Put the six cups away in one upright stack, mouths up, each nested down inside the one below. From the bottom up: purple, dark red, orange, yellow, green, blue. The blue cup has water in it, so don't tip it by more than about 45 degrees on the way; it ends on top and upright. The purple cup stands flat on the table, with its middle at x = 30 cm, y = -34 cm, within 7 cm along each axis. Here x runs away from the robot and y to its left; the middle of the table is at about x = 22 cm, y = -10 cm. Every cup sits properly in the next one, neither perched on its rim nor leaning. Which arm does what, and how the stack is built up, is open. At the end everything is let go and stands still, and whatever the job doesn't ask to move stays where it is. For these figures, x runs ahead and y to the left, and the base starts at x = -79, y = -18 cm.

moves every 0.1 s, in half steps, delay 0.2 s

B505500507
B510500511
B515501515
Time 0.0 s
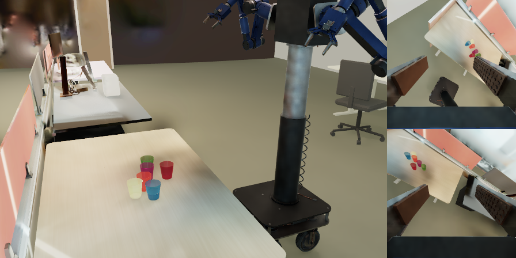C520 R519536847431565469436465569077 L624548622447582479425466557076 E500548

B518501518
B519501519
B519501519
B519502519
B519502519
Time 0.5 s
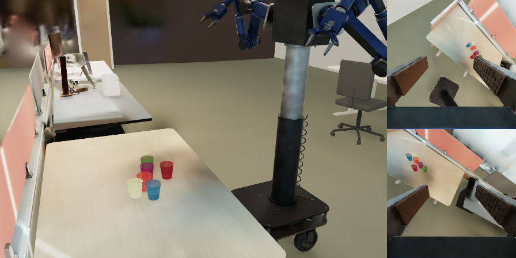C520 R510536839432565466434465566077 L625548619448582477423466554076 E500548

B519502519
B519502519
B519502520
B519502519
B519502520
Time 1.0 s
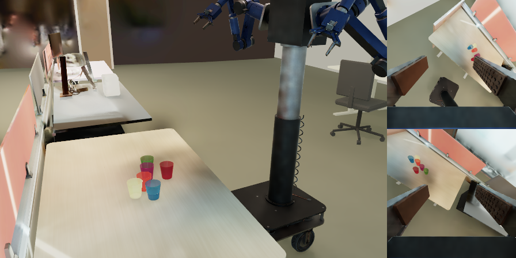C520 R501536830434565463431465563077 L626548615449582475421466550076 E500548

B519502519
B519502519
B519502519
B519502520
B519502520
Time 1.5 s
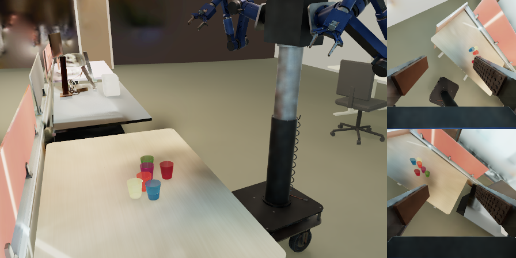C520 R492535821435565460428465559077 L627548612450582472418466546076 E500548

B519502520
B519502519
B519501519
B519501519
B519501519
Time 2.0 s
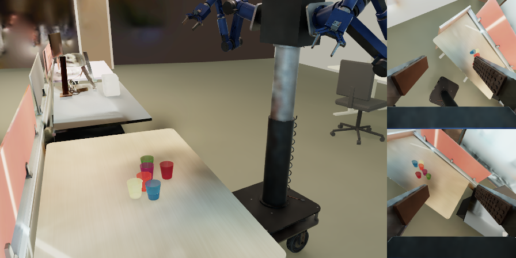C520 R484535811437565457425465556077 L628548608451582470416466543076 E500548

B519502519
B519502519
B519502519
B519502519
B520502519
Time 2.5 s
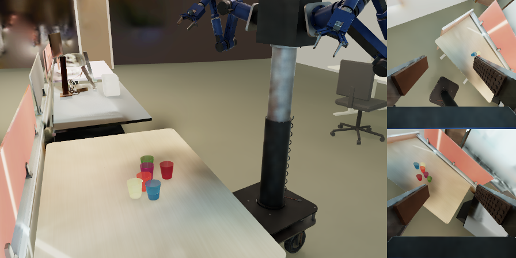C520 R476535800439565454422465552077 L630548605453582468414466539076 E500548

B520502520
B520502520
B519502520
B519501519
B519501519
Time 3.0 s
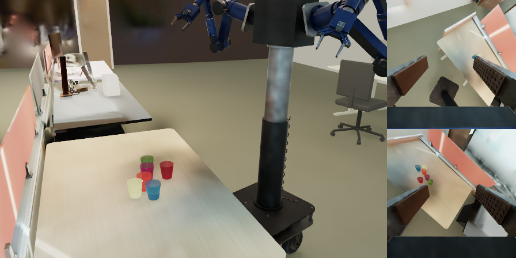C520 R469535790442565451420465549077 L631548602454582466413466535076 E500548

B519501519
B519502519
B519502519
B519502519
B520502520
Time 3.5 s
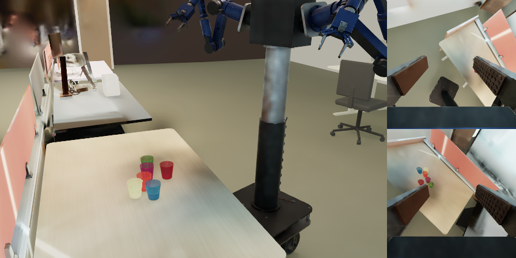C520 R462535779444565449418465545077 L633548599456582464411466530076 E500548

B520501520
B520501519
B520501519
B519502519
B519502519
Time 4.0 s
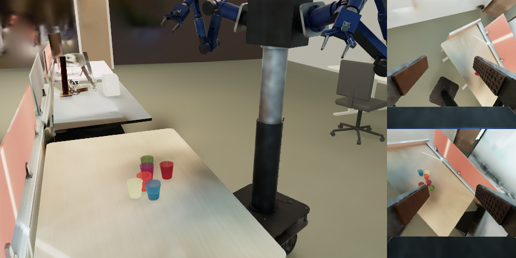C520 R455535767446565446416465541077 L635548595458582462410466526076 E500548

B519502520
B519502520
B519501519
B519501519
B519501519
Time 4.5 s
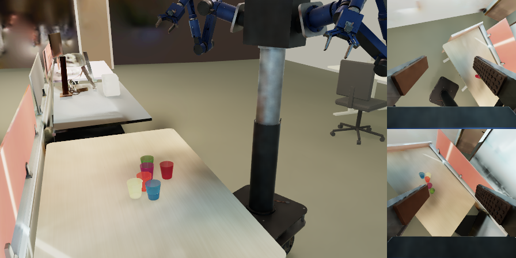C520 R450535756449565444414465537077 L637548592460582460409466522076 E500548

B520501519
B520502520
B520502520
B520502519
B519501519
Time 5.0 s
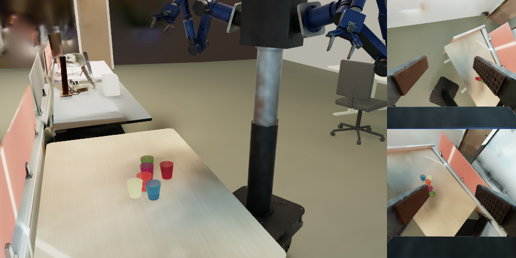C520 R444535744452565441412465533077 L639548589461582458408466518076 E500548

B519501519
B519501519
B519501519
B520502520
B520502520
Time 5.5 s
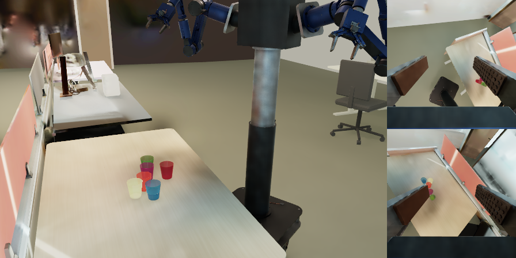C520 R440535732454565439411465529077 L641548587463582456407466513076 E500548

B520502520
B519501519
B519501519
B519501519
B519501519
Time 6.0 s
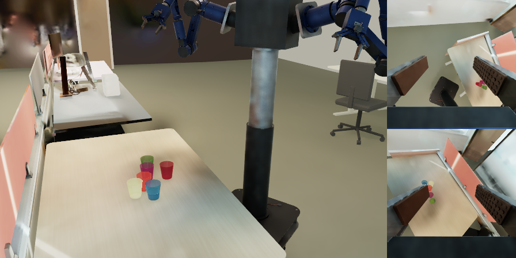C520 R436535720457565437410465525077 L644548584466582454406466509076 E500548

B520501519
B520501519
B520501519
B519501519
B519502519
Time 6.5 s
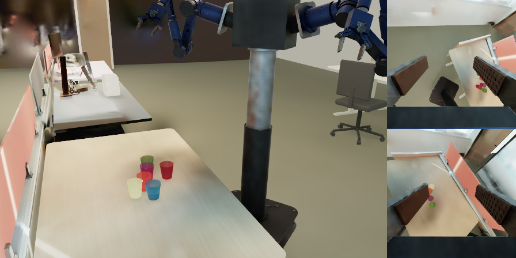C520 R432535707460565435409465520077 L646548581468582453406466505076 E500548

B519502520
B519502520
B515501514
B510500509
B505500504
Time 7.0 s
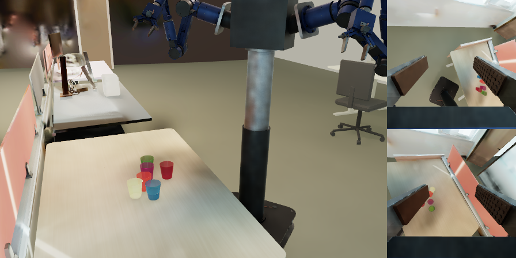C520 R429535695463565433408465516077 L649548579470582451406466500076 E500548

hold
hold
hold
hold
E266488
E266488
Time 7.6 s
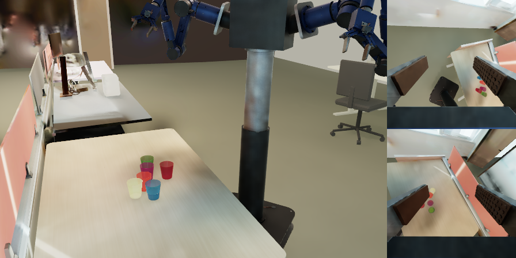C520 R429535693464565433408465515077 L649548579470582451406466500076 E491548

E312495
E382499
E454500
E492500
hold
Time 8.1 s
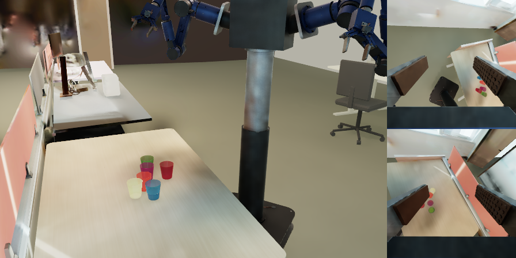C520 R429535693464565433408465515077 L649548579470582451406466500076 E455546

hold
R497510495
R495520488
R494532492
R494536499
R494538501505502497500
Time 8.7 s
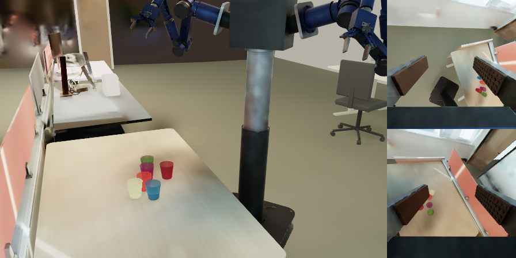C520 R427537689464563431408464515077 L650548579470582451406466499076 E453546

R494536501505502497500
R491544504507504496500
R492530490
R491542502507502498500
R494528490
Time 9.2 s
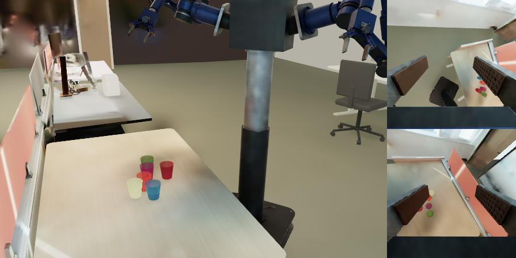C520 R426545688464565433408464515077 L649549579470582452406466499076 E453546

R500536502 L502496500
R500532500 L500496498
R500530500 L500494500
R500530500 L500492500
R500530500 L502490500
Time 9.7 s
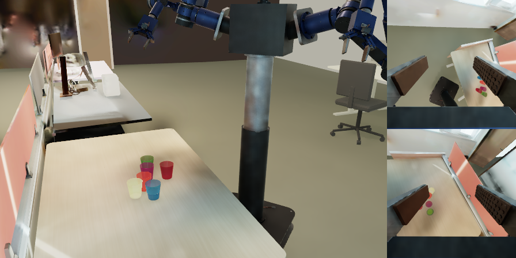C520 R425551686464565433408464515077 L649550579470582451406466500076 E453546

R500530500 L502490500
R500530500 L500488500
R500526500 L502488500
R500524500 L502488500
R499532504 L501488502
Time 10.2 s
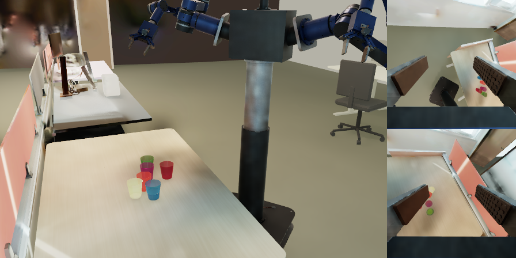C520 R425558686464565433408464515077 L649550578470582451406466500076 E453546

R498532501 L500490500
R500530500 L500490500
R500530500 L500490500
R500530500 L502490500
R500530500 L501488502
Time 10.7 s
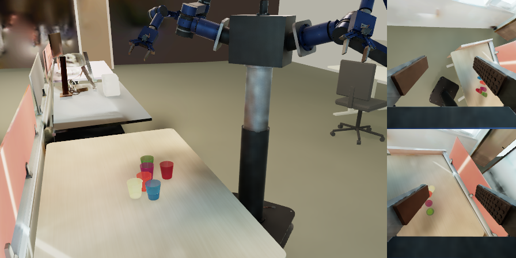C520 R425566686464565433408464515077 L649550578470582451406466500076 E453546

R500526500 L500488502
R500526500 L500488500
R501530504 L500486500
R500530500 L500492500
R500530500 L500492502
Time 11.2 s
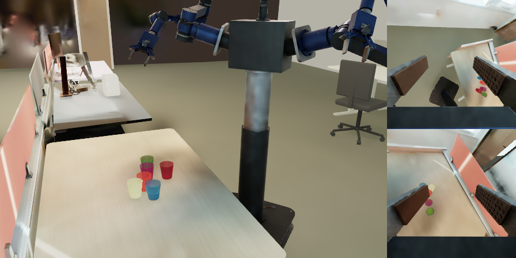C520 R425573686464565434408464515077 L649550578470582451406466500076 E453546

R500530500 L500490502
R500530500 L500488500
R500530500 L500488500
R500526500 L500488502
R500526500 L500488502
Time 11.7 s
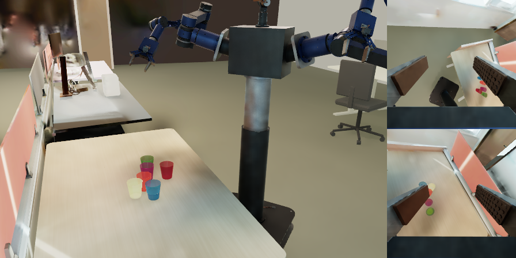C520 R425580686464565433408464515077 L649550578470582451406466500076 E453546

R500528500 L500488500
R500530500 L500488500
R500530500 L500490502
R500530500 L500490502
R500530500 L500488500
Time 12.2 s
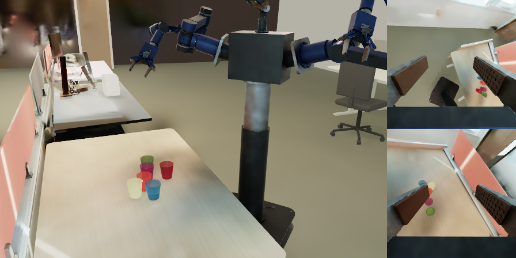C520 R425587686464565433408464515077 L649550579470582451406466500076 E453546

R500528500 L500488500
R500524500 L500488502
R494502490 L500488502
R488486483 L500488500
R483468467 L500490500
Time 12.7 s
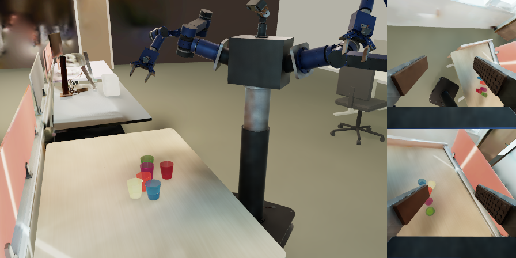C520 R424592686464565433408464515077 L649550579470582451406466500076 E453546

R482460463 L500488500
R481452458494496507500
R498480481495496505500
R500498500
R500500502
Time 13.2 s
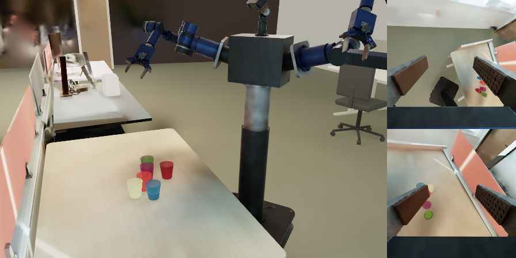C520 R421586678464564433408464515077 L649548579471582451406466499076 E453546

hold
hold
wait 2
R498502501
R491508502504502499500
R483516504508504500500
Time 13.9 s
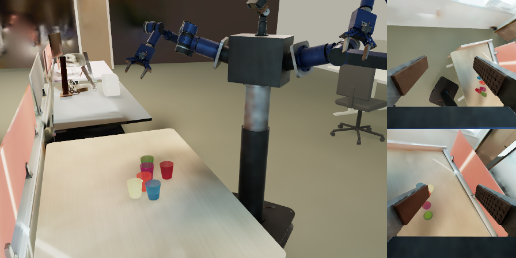C520 R421586679464564433408464515077 L649548579470582451406466499076 E453546

R475520500508504500500
R468530505513508499500
R464536504514508501500
R462540497514506501500
R460550494516508500500
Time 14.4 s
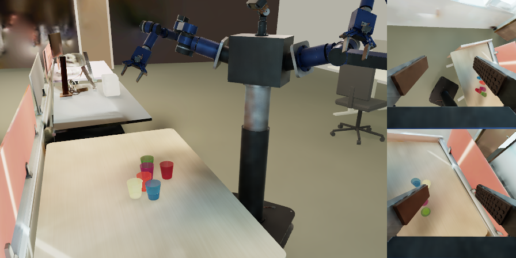C520 R413592680460570441409463518077 L649548579470582451406466499076 E453546

R462556487516506502500
R465564481516506502500
R473574477516504500500
R481584469515502497500
R492596465513502497500
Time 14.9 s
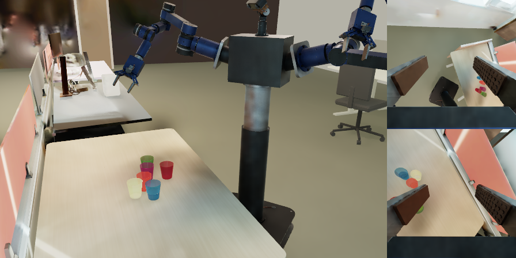C520 R402608677455577455411459520077 L649548578470582451406466500076 E453546

R505606462511500497500
R519616463510498492500
R533626467511498490500
R548632472509498490500
R563634476505496487500
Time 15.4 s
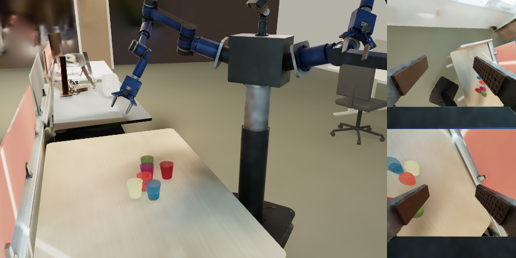C520 R402637667458583464409462519077 L649548578470582451406466500076 E453546

R574634485506498485500
R582630491506498485500
R589622497504498483500
R590610503504500483500
R584596508504500484500
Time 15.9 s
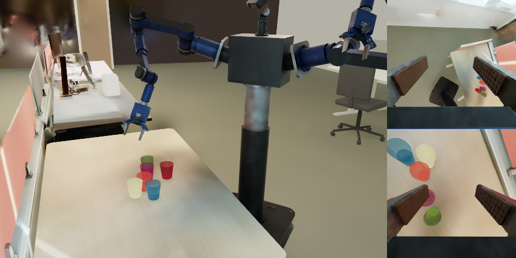C520 R422672662470589466405475517077 L649548579470582451406466499076 E453546

R580580511503500486500
R567564512503500488500
R550544508500500492500
R528524505
R512508503
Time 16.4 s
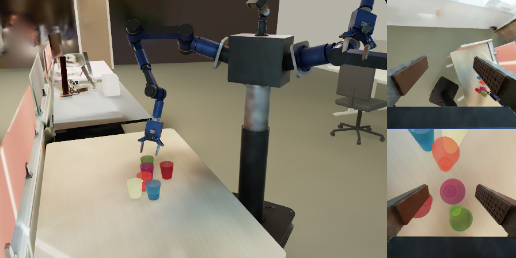C520 R440691664481593468403486517077 L649548579470582451406466499076 E453546

hold
hold
hold
hold
R502508500500500498460
R506518499500500498460
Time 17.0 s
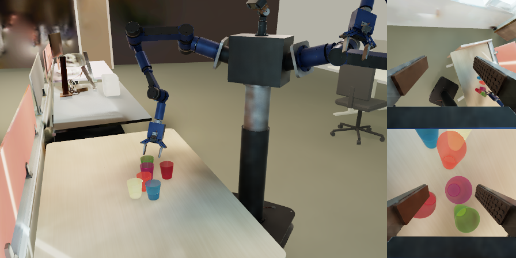C520 R441693665481593468402486517077 L649548579470582451406466499076 E453546

R508520502500500500460
R510520502500500500479
R508520502
R508520502
R506522501
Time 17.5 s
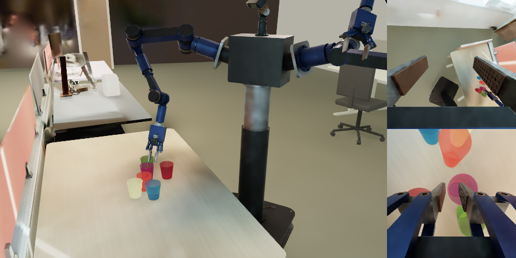C520 R443698665482593468402487517024 L649548579470582451406466499076 E453546

R504522501
R501522502
R502522500
R502518500
R502514500
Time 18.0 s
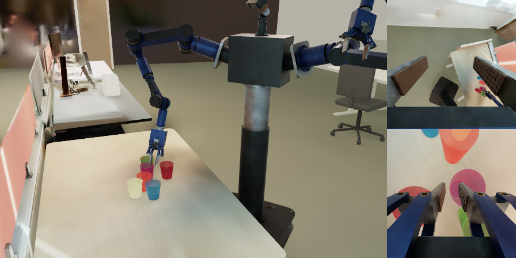C520 R443704665482593468402487517024 L649548579470582451406466499076 E453546

R502506500500498500475
R502500500500498500475
R500500500500500500487
hold
hold
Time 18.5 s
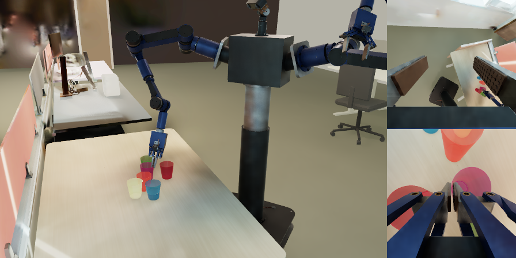C520 R444706665482593468402487517003 L649548579470582451406466499076 E453546

hold
R500476500
R500454500
R498424500
R498400500
R481396502500506500497
R468400506500512502497
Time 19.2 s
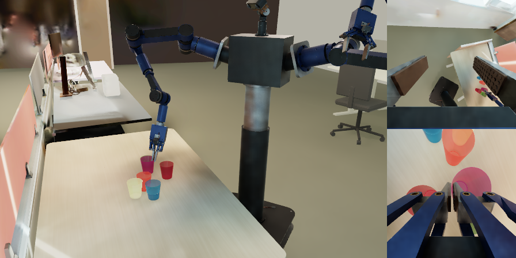C520 R445694666482593468402487517003 L649548579470582451406466499076 E453546

R455420514500516502497
R448438518498518500497
R466466512500512500497
R489490502
hold
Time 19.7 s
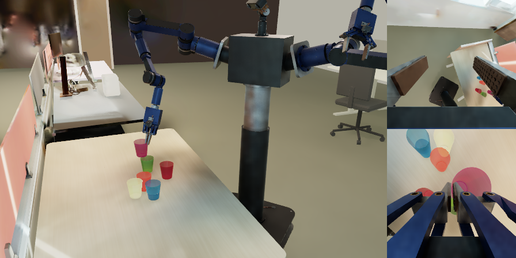C520 R435672670478593471405487529003 L649548579470582451406466500076 E453546

hold
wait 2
R487506503500504500497
R456526510500518498497
R419552522503534497497
R386570538503546497497
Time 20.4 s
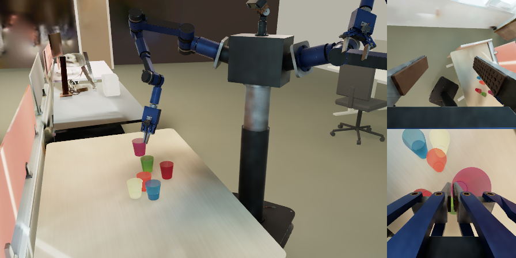C520 R430674670477593472407487535003 L649548578470582451406466500076 E453546

R366578554503554497497
R352576567502558500497
R356570576501556502497
R372558578501546504497
R400540566501536506497
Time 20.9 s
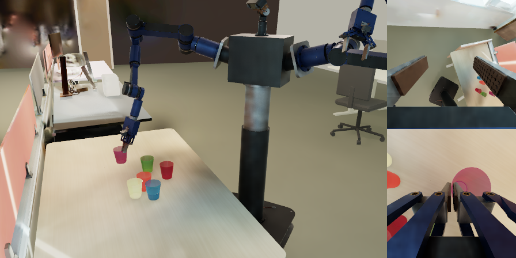C520 R394694685468594487435488575003 L649548578470582451406466500076 E453546

R440522543501522504497
R480508516500508500497
hold
hold
hold
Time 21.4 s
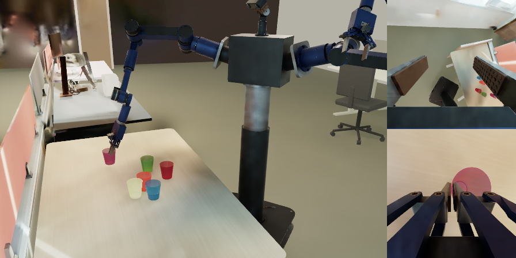C520 R380699694464593494451487586003 L649548578470582451406466500076 E453546

hold
R500508500
R500516500
R500520500
R502520500
R502516500
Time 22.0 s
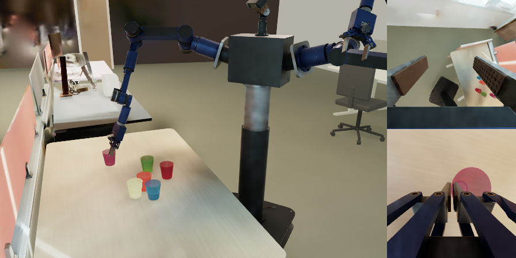C520 R380702694464593494451487586003 L649548578470582451406466500076 E453546

R500514500
R500508500500500500523
R502502500500500500523
R500500500500500500518
hold
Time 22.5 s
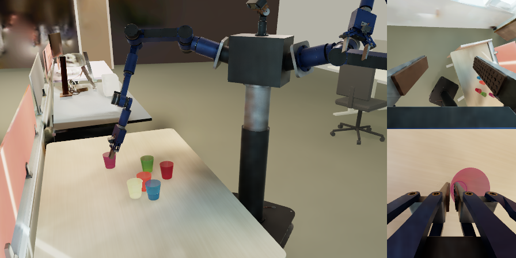C520 R380705694464593494451487586022 L649548578470582451406466500076 E453546

hold
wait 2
R500480500
R500460500
R516440494500496502500
R533428490500492502500
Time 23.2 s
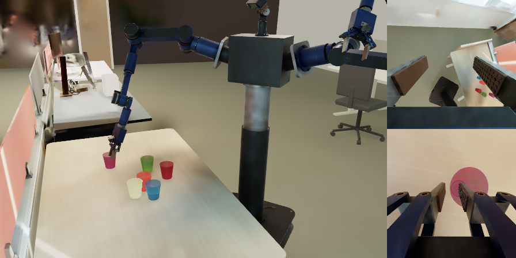C520 R380702695464593494451487586024 L649548578470582451406466500076 E453546

R538436487500490500500
R538446487500490500500
R521470491
R503492497
hold
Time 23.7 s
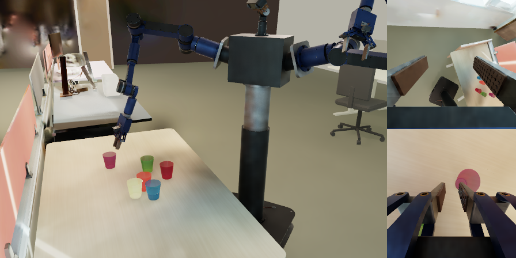C520 R390688691465593491444487582024 L649548578470582451406466500076 E453546

hold
R524508495502496499500
R588530478507482496500
R661548456510464494500
R714550440510452494500
R741532430505446495500
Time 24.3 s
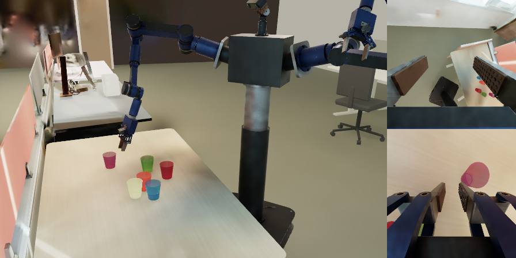C520 R407693688467594491433484573025 L649548578470582451406466500076 E453546

R742508427497446497500
R723488430488452499500
R676474444486462499500
R613478468490476498500
R542492488496492499500
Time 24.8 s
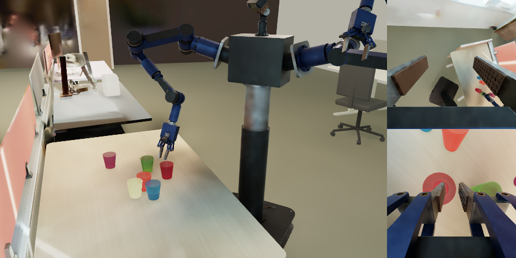C520 R465695670476594474408486537025 L649548578470582451406466500076 E453546

R509498498
hold
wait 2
R500510500
R498522500
R498526500
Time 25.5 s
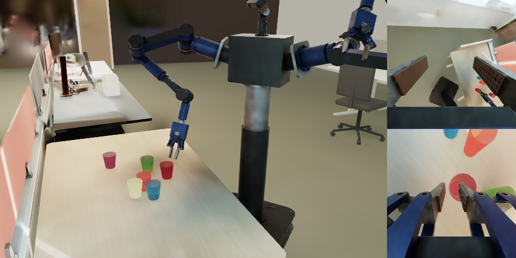C520 R470694668476593472407487534025 L649548579470582451406466499076 E453546

R499524498
R500524500
R500524500
R500524500
R502524500
